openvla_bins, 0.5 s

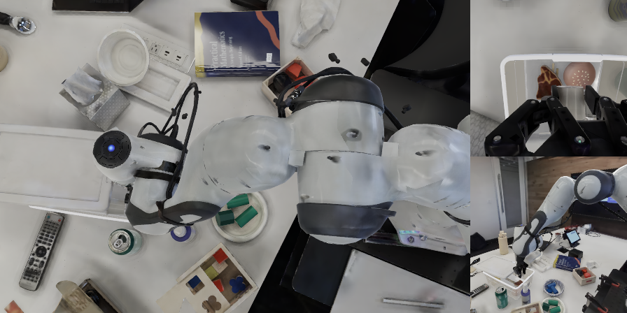R -232 61 1146, -4 22 98, -13 97 -22, 40. Camera 1264, 0 -20 -98

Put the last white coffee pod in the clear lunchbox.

127 132 149 128 129 128 0
